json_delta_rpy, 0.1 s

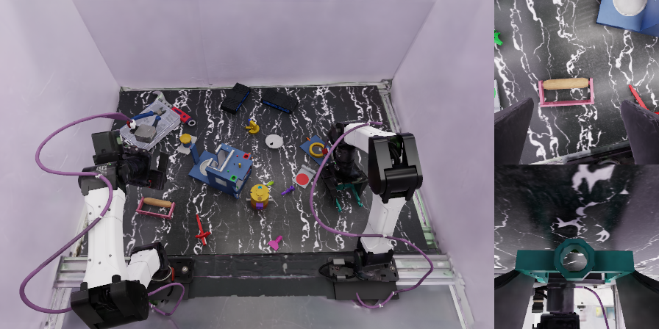R 231 -289 27, -34 -9 -94, 23 -97 2, 79. L 230 316 205, 62 -16 -77, -26 -97 0, 86. Camera -178 29 962, 50 1 -87, -1 -100 -1

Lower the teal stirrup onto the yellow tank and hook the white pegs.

{"right": {"position": {"x": 0.0, "y": 0.1, "z": -0.6}, "grip": 0.44}}
